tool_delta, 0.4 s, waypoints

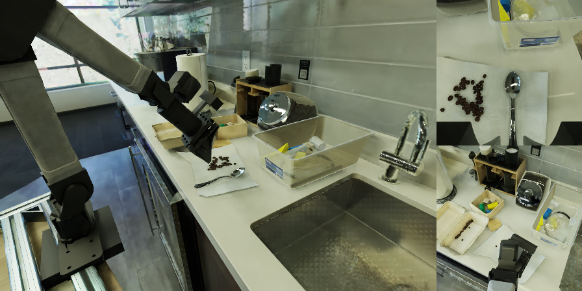R -57 325 569, 60 77 24, 37 0 -93, 29. Camera 418, -3 45 89, 100 6 0

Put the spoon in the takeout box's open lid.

R495501568500503502499
